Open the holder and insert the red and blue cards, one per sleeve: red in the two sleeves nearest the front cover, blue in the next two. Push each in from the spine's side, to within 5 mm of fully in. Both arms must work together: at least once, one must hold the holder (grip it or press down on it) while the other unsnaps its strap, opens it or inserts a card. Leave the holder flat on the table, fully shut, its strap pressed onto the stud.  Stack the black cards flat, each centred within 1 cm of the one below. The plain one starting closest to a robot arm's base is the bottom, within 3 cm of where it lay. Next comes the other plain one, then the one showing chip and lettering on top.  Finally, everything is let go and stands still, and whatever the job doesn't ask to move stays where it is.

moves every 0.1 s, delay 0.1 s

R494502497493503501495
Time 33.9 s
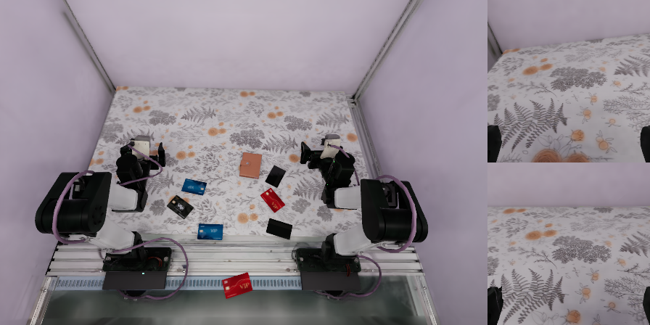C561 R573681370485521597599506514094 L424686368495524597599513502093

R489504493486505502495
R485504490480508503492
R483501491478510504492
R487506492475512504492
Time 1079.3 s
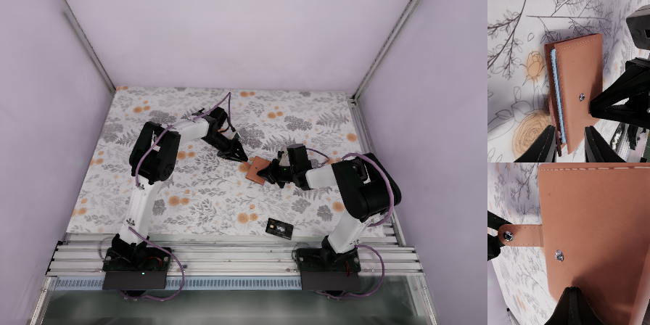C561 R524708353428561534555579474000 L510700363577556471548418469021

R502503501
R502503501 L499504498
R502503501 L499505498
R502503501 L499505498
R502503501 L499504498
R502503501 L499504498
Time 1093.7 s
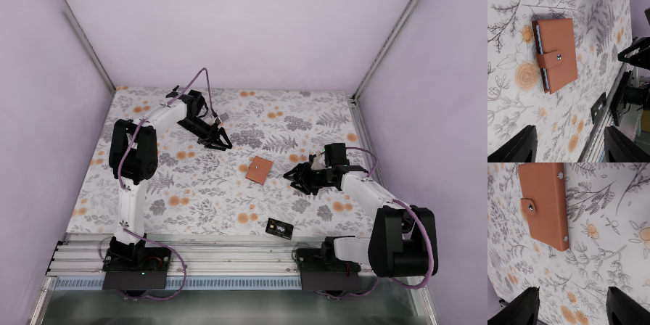C561 R549693339437572531563570465046 L494682364578555471546418468046

R491470506508496509500 L499503501
R491470506508496509500 L499503501
R490470507508497509500 L499503500
R490470507508497509500 L499503500
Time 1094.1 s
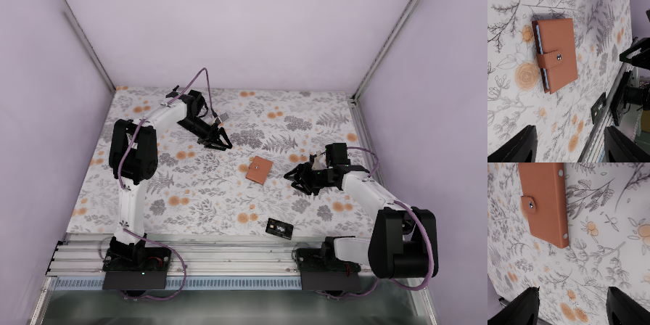C561 R549692338437572530563570465046 L494682364578555471546418468046

R491473507507497508500 L499503500
R492481503504497507500 L499503500
R494491500501498505500 L500503500
R496498497499499503500 L500503500
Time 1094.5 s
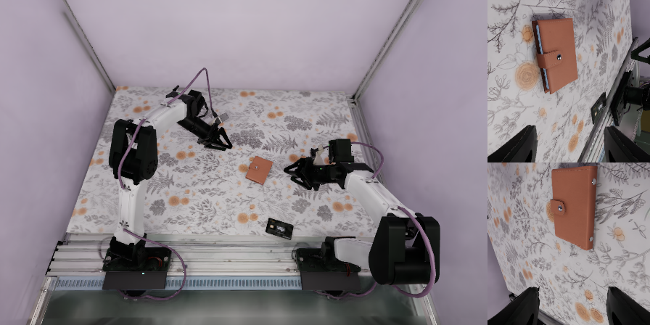C561 R547686341433566534559575472046 L494682364578555471546418468046

R498501498 L500503500
R499502498 L499502500
R500502499 L500503500
R501502499 L500502500
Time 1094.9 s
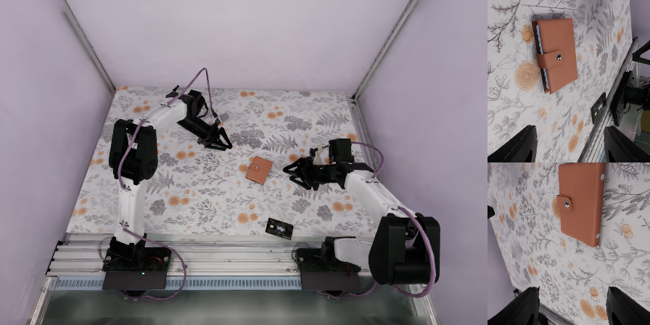C561 R547685341431564534558577472046 L494682364578555471547418468046

R500502499 L500502500
R500502499 L500502500
R500502499 L500502500
R501502499 L500502500
R501502500 L500502500
R501502499
R501502499
R501502499
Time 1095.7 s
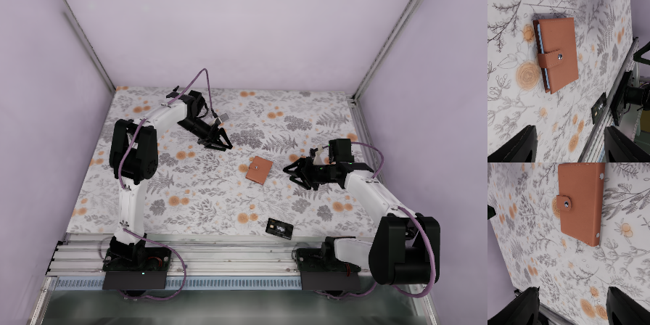C561 R547685340431564534558577472046 L494682364578555471547418468046

R501502499
R501502499
R501502499
R501502499
R500502499
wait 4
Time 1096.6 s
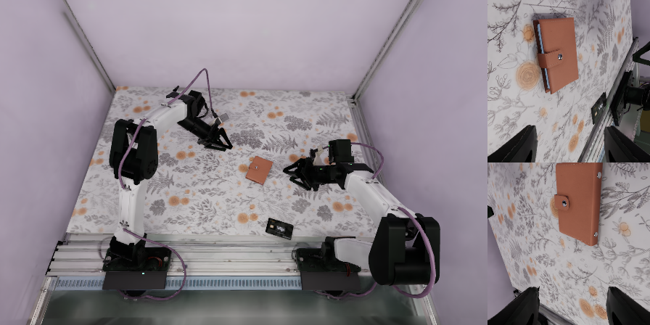C561 R547685340431565533558576471046 L494682364578555471547418468046

hold
hold
hold
hold
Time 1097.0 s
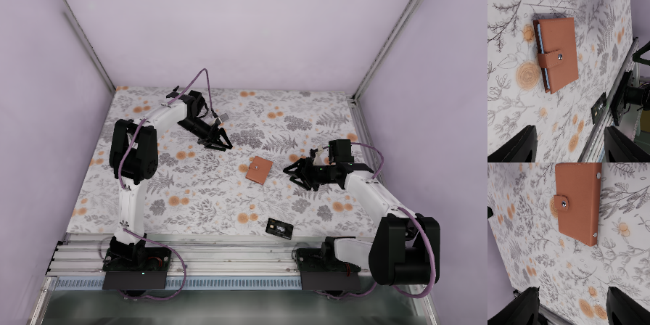C561 R547685340431565534558576471046 L494682364578555471547418468046

done
